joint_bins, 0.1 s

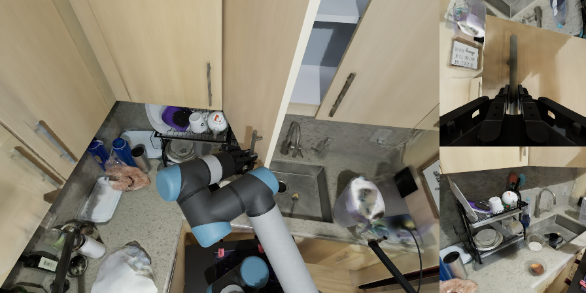R joints -144 -119 84 -66 -155 -102, 243 64 726, 59 -69 -42, 76 65 0, 12. Camera -156 133 1300, 60 4 -80, 6 -100 0

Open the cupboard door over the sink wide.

133 131 125 136 128 136 1
